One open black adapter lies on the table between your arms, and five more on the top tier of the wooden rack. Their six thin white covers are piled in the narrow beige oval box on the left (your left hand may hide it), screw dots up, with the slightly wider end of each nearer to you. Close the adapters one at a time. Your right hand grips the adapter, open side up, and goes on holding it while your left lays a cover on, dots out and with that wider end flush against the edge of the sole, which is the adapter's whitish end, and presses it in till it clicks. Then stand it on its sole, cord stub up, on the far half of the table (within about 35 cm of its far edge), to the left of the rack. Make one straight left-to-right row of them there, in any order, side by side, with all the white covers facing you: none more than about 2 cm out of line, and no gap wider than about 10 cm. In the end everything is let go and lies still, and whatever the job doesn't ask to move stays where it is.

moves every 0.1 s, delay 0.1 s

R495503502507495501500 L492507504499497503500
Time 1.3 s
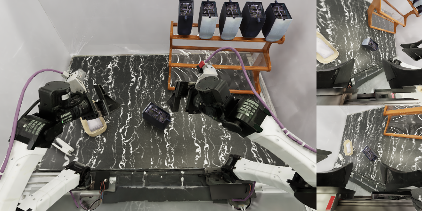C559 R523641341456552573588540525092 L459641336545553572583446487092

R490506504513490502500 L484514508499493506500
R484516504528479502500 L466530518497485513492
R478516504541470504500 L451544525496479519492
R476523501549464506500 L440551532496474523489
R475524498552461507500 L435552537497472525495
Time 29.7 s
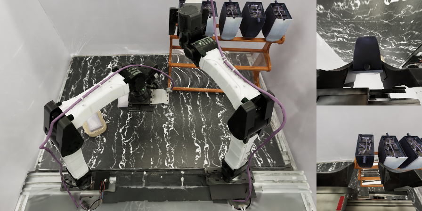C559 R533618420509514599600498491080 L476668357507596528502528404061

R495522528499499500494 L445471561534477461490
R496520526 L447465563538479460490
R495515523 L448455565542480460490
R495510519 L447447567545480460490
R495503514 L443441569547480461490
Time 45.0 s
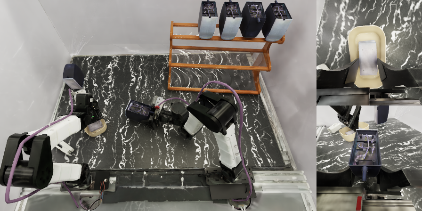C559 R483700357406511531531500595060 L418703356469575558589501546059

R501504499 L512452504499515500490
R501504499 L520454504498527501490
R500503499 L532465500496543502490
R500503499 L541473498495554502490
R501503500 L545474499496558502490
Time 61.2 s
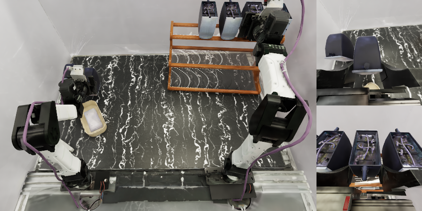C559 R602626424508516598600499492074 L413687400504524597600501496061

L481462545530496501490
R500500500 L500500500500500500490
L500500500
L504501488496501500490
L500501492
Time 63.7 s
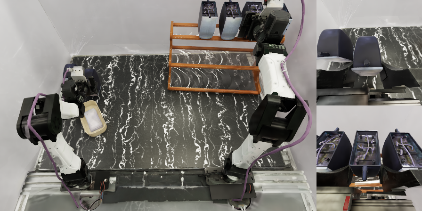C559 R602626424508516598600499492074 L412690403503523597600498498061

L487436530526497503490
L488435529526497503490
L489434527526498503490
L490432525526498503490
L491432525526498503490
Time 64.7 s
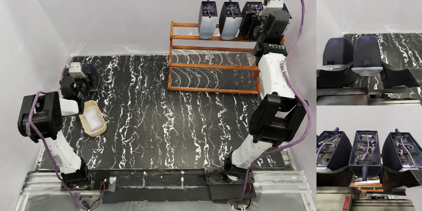C559 R602626424508516598600499492074 L410684408501515599600498499061

L493468513515498502490
L495474510513499502490
L495473510513499502490
L496470509513499502490
L497468508514499503490
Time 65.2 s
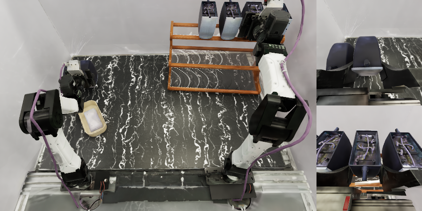C559 R602626424508516598600499492074 L408683411500512599600497501061

L498466507514500503490
L498466507514500503490
L498467507514500503490
L498468507514500503490
L499471506512500503490
L499477504510500502490
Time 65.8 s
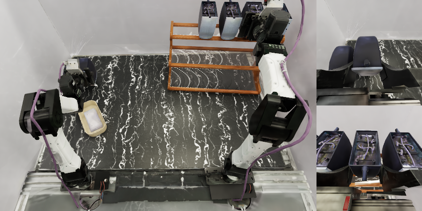C559 R602626424508516598600499492074 L408680413499507600600498501061

L500484502507500502490
L500490501505500501490
L500495500
hold
L500503499
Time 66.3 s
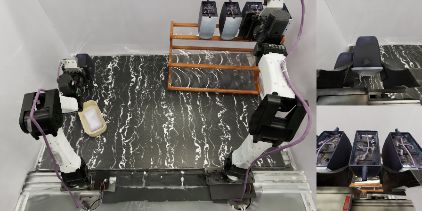C559 R602626424508516598600499492074 L407674414499498600600500501061

L500504499
L500505499
L500504499
L500503499
L500503499
L500503499
R500500500500500500466 L500505499
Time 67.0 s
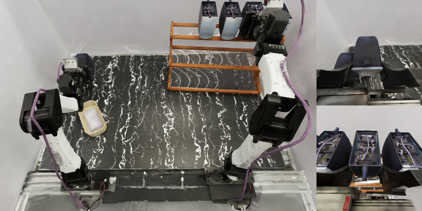C559 R602626424508516598600499492074 L407674414499498600600500501061

R500500500500500500466 L501506499500500500490
R500499500500500500475 L501513499501500500490
R500499500500500500481 L501517499502500501490
R500493499502500500481 L502524498
R500486499503500499481 L502529497
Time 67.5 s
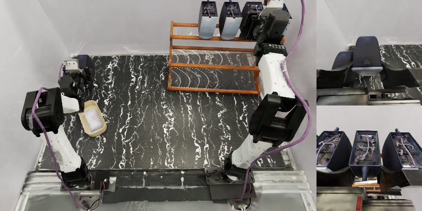C559 R602626424508516598600499492060 L407678415499498600600500501061

R499471498506500499490 L503531495501500500490
R499457498508500498490 L504531495500500500490
R499443494512500497490 L504527494
R498429490516500496490 L504523495500500500490
R496425474519499496490 L503516495500500500514
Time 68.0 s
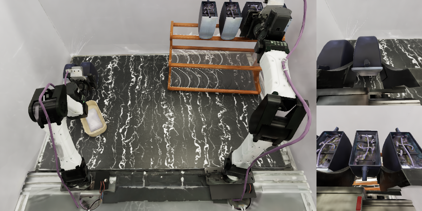C559 R601626423508520598600499492060 L407691414499500600600499501061

R495423459521499495490 L503510495501500500512
R492429436521499496490 L503510495500500500511
R490433418520498496490 L503524494494500499500
R489438411519498496490 L504534494489500498500
R488444413518497496490 L504539494487500497500
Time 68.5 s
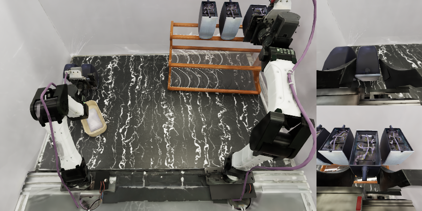C559 R600620407509519598600499491060 L407684415499487599600502501072

R481456424518494496490 L505540490486500497500
R474469433516491496490 L504539487486500497500
R457484451514486496490 L504536475486500497500
R443494465514481496490 L505532464486501497500
R429501476514476496490 L505517452486501497512
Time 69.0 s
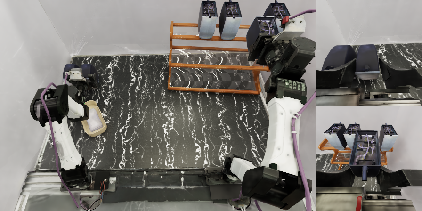C559 R594617381505512599600499495060 L408687412499490600600501501072

R419504482515472497490 L504492447490500498512
R417499485518471497490 L503483445486498497510
R419493486521472498490 L506493443478498495500
R420488486523472499490 L506526443465493491500
R421485486524472501490 L504559441453488489500
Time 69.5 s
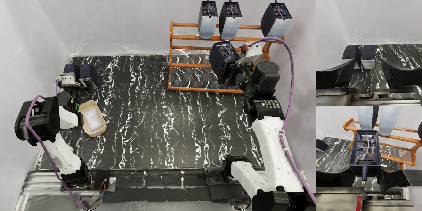C559 R564636374472519594596502528060 L408671395497489599600501503085

R421484486525473502490 L505581441446485487500
R422484486525473504490 L507592438442483486500
R421484486525473506490 L512591433441483486500
R421486488524473508490 L513583428442482486500
R421488487522473509490 L514572424443481487500
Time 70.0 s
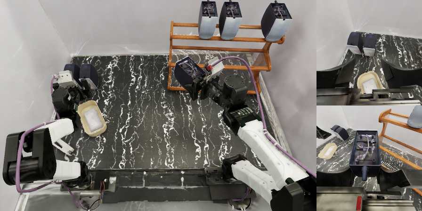C559 R534650368441517579580501560060 L409674383483519597598495518085

R419487485522472510490 L514562422444480488500
R419487483521471511490 L516553424446481488500
R419488481521470512490 L516547425448481487500
R421492481518471512490 L514545432452483490484
R422495480517471512490 L512543439457486492484
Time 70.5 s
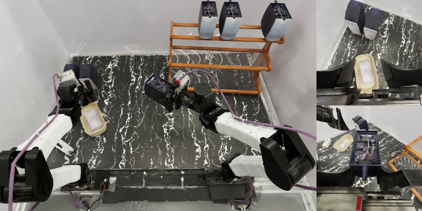C559 R505667363418519554556503583060 L415678372474553581593490536083

R433493485515476512490 L507552447464490495488
R441486491516480514490 L503561452469493498500
R458480496516486514490 L501565454473496500500
R471480499515491514490 L501566456476498501500
R481477500514493513490 L501562457477499501500
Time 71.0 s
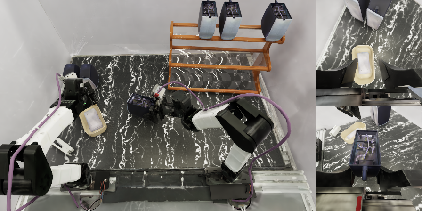C559 R487688357409526533537508593060 L417684367472568568588490546069

R485476499513495512490 L500554461479500502500
R487470499513495512490 L500541465481500502500
R487465498514495512490 L500534466483500502500
R488462498514495513490 L500532465482500502500
R488462498514495512490 L500533464482500502500
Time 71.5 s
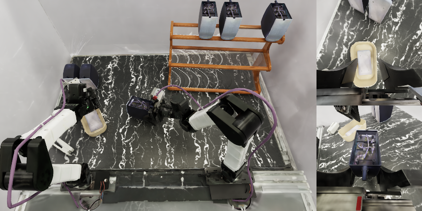C559 R486693357409526533536508593060 L417691366472570566588492547069

R488463497513495512490 L500533463481500502500
R489465497512495511490 L500533463481500502500
R490466497512495511490 L500531465482500502500
R491469498511496510490 L499525469484500501500
R494472500509498509490 L499518475487500501500
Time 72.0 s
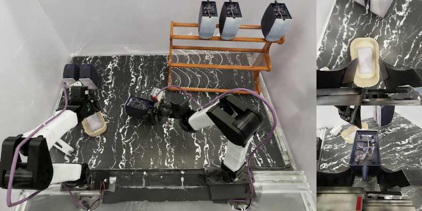C559 R484690357407521530532506594060 L418695362471573562588495547069

R496477502507500507490 L499511481490500501500
R499482503506501505490 L499508485492500501500
R500487503504501504490 L499506489494500500500
R500490502503501502490 L500503493496500500500
R500494502 L500501497
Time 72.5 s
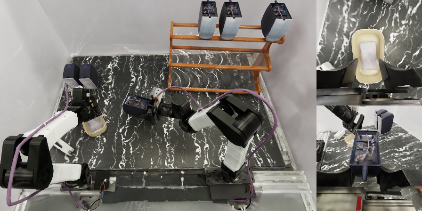C559 R483685357405513530530501595060 L417699357470578554588500547069

R501498502
R501501502 L500498502
R501503502 L500498503
R501503502 L500498504
R501503502 L500498504
R501503502 L500498503
R501503501 L500497503
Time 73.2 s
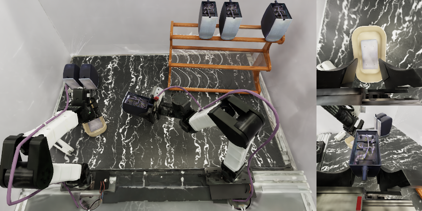C559 R483683357405512530530500595060 L417699356470580552588502547069

R501503501 L500497504
R501503501 L500497504
R500503501 L500497503
R500503500 L500497503
L500497503
L500497503
L500498502
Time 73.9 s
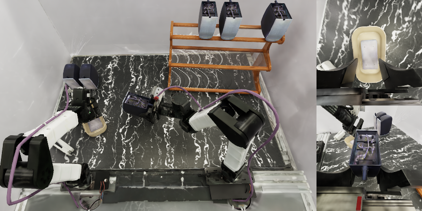C559 R483684357406513531531500595060 L417699356470580553588502547069

L500498502
L501498502
L501498501
L501498501
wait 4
R499502501501500502490 L500501501
R499504501502500503490 L500502502501499500500
R498512501503500504490 L500505504502498500500
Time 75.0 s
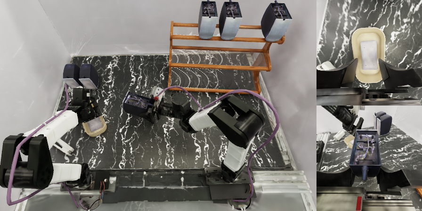C559 R483684357406513531531500595060 L417699357470579554588501547069

R498522501503500504490 L500507505503497500500
R500530499501500502490 L500511503501497500500
R502531497499500501490 L499514500500497500500
R503525496 L499516496498497501500
R501516497500500502490 L499515494498498501500
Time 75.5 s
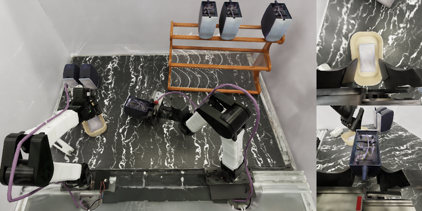C559 R482693358406512531531500595060 L418699360470577556587498549069

R501512497 L499517492497498501500
R502511497 L499518491496498501500
R502512497499500501490 L499519490495498502500
R502514496 L499519490495498502500
R502514496 L499518490496498502500
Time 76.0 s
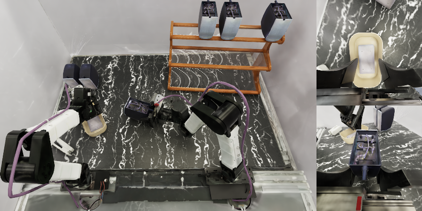C559 R482696358406511531531500595060 L418700360470577556587497550069

R502513496 L499517490496498501500
R502513496 L498517489496498501500
R502510496 L499516489496498502500
R502508496 L499516489496499502500
R502505496 L499515489496499502500
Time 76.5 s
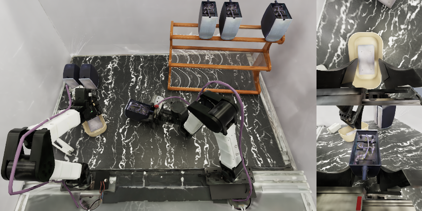C559 R482699358406512531531500595060 L418701361469577556586497551069

R502505496 L498515489496499501500
R502506496 L498514489496499501500
R502506496 L498514489495499501500
R502506496 L498512490496499501500
R502505496 L499507494497499501500
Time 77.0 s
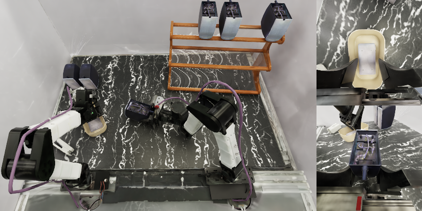C559 R482700358405511531531499595060 L418703359469578555586499551069

R501504497 L500503496
R501504498 L500500499
R501504498
R501504499
R500504499
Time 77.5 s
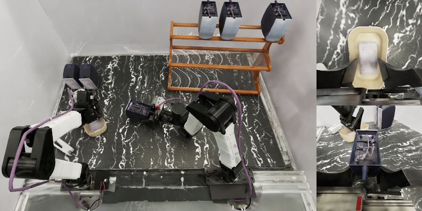C559 R483700357405510531531500595060 L417705358468578553586500552069

R500504499
R500504499
R500504499
R500504499
R500504499
R500504499
R500503499
R500503499
R500503499
R500503499
R500503499
R500503499
R500503499 L500499501501500500472
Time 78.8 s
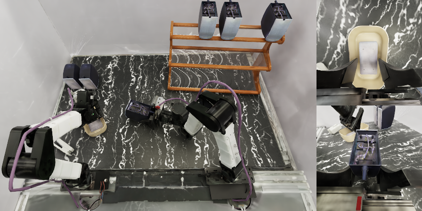C559 R483700357405510531531500595060 L417705357468579553586501552069

R500503499 L500499501501500500472
R500503499 L500499501501500500479
R500503499 L500499501500500500482
R500503499 L500492501500500500482
R500503499 L500486501500500500482
R500503499 L501472499500502500490
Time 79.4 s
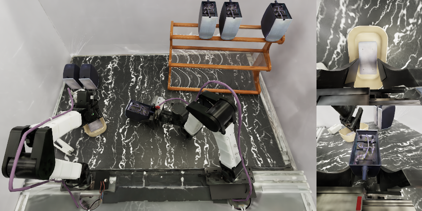C559 R483700357405510531531500595060 L417705357468579552585501552059

R500503499 L501458499500503500490
R500503499 L509449502500514501490
R500503499 L517450503499524501490
R501503499 L529461500496540502490
R501503499 L539471497494553502490
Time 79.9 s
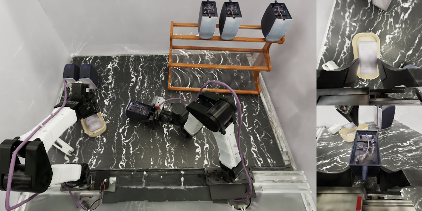C559 R483700357405510531531500595060 L419690359472578556590501543059

R501503499 L543474497495558501490
R501503499 L545472499498559500490
R501503499 L544469500500558500490
R501503499 L544467500501557500490
R501503499 L544468500502557499490
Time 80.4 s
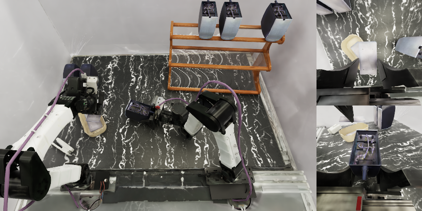C559 R483700357405510531531500595060 L431682357505582557599504486059

R500503499 L544471500502557499490
R500502499 L543481500501557499490
R501503499 L543488498500557500490
R501502499 L542492496500556499490
R500502499 L542492494500556498490
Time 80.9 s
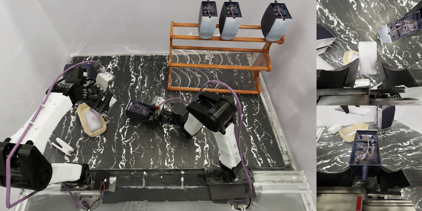C559 R483700357405510531531500595060 L443674359535582544573505432059

R501502499 L541492493499555497490
R500502499 L541492491498555497490
R500502499 L542492495498550496490
R500502499 L543492497498546495490
R500502499 L546495496499539495490
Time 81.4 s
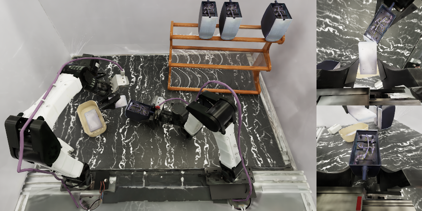C559 R483700357405510531531500595060 L455673361551585516523504403059

R500502499 L549497493498534494490
R500502499 L551501486497529494490
R501502500 L553502485497526494490
R500502500 L549503485497522494490
R500502500 L546502486496519494490
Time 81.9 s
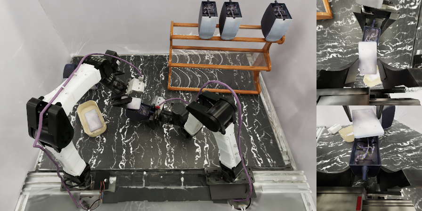C559 R483700357405510531531500595060 L471675360552586495486503401059

R500502500 L534499489496514494490
R500502500 L525497491496510494490
R500502499 L515496492496507494490
R500502500 L510495493497505494490
R500502500 L509495493497504494490
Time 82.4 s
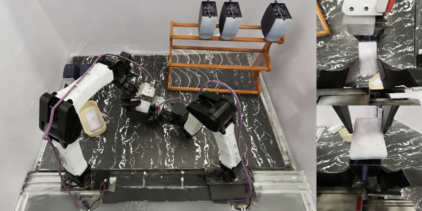C559 R483700357405510531531500595060 L480677359550586488473502404059

L509495493496503494490
L509495493496503494490
L509495493496503494490
L508495493497503494490
L507496494497502495490
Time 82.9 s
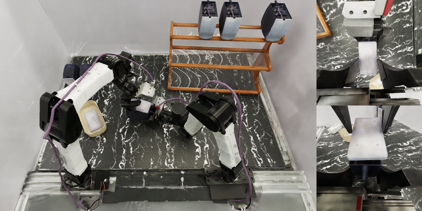C559 R483700357405510531531500595060 L481676358551585486471502404059

R500502499 L505498496498501497490
L502498498
hold
hold
hold
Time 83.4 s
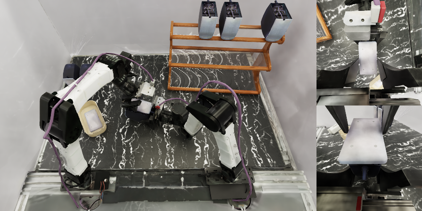C559 R483700357405510531531500595060 L482675357554582484470501405059

hold
R500502500 L499502501
R500502499 L500504501499499502490
L500505501499499503490
R500502500 L500507501499499504490
L499508500498498504490
R500502499 L497509501498498504490
R500502500 L496511502498498504490
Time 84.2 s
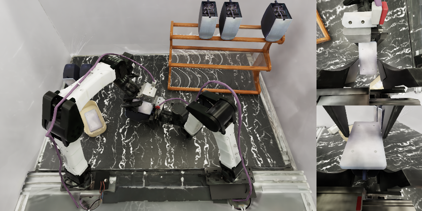C559 R483700357405510531531500595060 L483677357554582482469499405059

L496512502497498505490
R500502499 L491516501497497503490
L487519500496497501490
L484523499495497499490
L483528496494498498490
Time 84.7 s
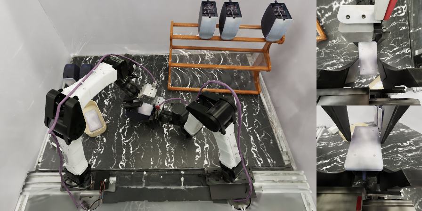C559 R483700357405510531531500595060 L482680357553582480470496405059

L477537492493499504490
L470546489492499513490
L463555486490499520490
L456562483487499526490
L457560484487498525490
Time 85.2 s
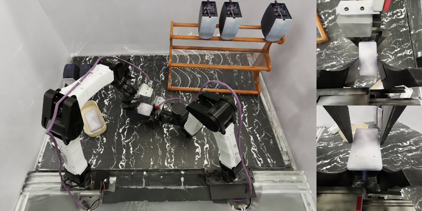C559 R483700357406510531531500595060 L482681357559578479469498405060

L458558485488498525490
L470540489491498517490
L482523493495498509490
L493506496498499501490
L504492499501499494490
L503493499501499495490
L502494499501499495490
L501497498499499496490
L501500498498499496490
L501500498498499496490
L501500498498499496490
L502500498498499496490
L502500498498499496490
L502500498499499497490
L502500498499499497490
L502500498
L502500498
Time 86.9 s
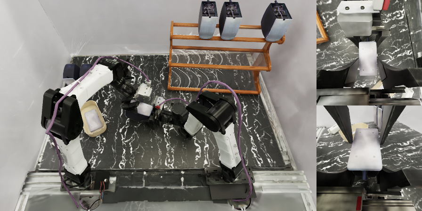C559 R483700357406510531531500595060 L482681357561576479469498405060

hold
hold
hold
hold
R501502500499500499527 L500500500500499501532
R501501500499500499527 L500500500500499501532
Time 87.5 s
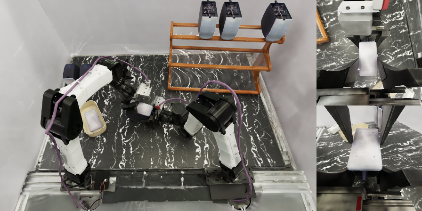C559 R483700357406510531531500595061 L482681357562575478470498405061

R501500500500500499524 L500500500500499501528
R502488506504501503500 L497501500501499503500
R512482506506502503500 L496503500500499504500
R522481503506502502500 L495505500500499505500
R541483496504501499500 L494506501501500507500
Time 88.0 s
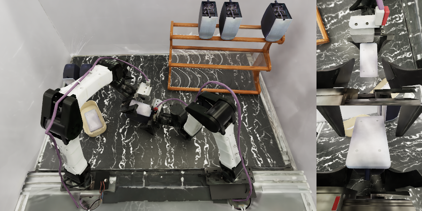C559 R484705353406519528529506595086 L483681357564573478471497404091

R553480491505499497500 L493508501502500508500
R563477492503499496500 L492510501503501511500
R568476493501499496500 L491510501504501512500
R564468504500504497500 L489511501505501517500
R561463511498508497500 L486512503507500521500
